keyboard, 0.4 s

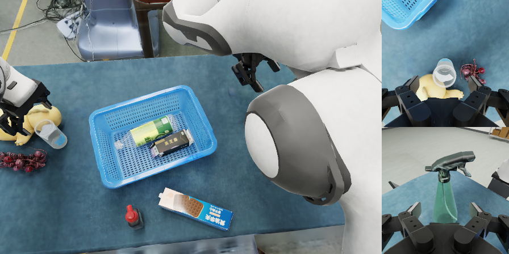R 216 529 428, 65 57 -50, -61 0 -79, 85. L -428 603 341, 0 100 0, -38 0 -92, 85. Camera 766, 1 88 47, 100 -1 0

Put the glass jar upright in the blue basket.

R> f1 x1 L> a4 f44 w2
